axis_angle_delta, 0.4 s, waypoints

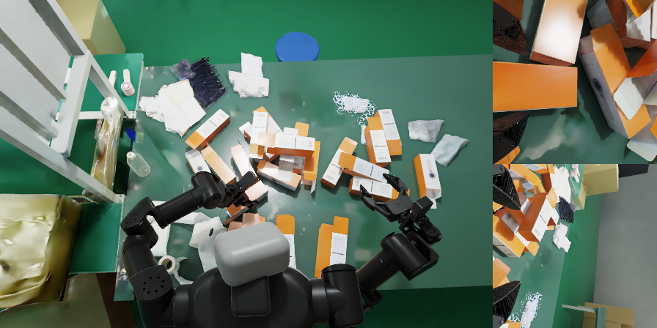R 381 -442 354, 89 38 -26, 39 -92 -1, 92. L 435 -23 51, 29 -42 -86, -82 -57 0, 76. Camera 21 3 1362, 40 -1 -92, -4 -100 -1

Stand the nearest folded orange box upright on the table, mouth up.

left position: -0.4 -0.1 -1.2; rotation: -0.10 0.92 -0.39 0.5; gripper: 7.6
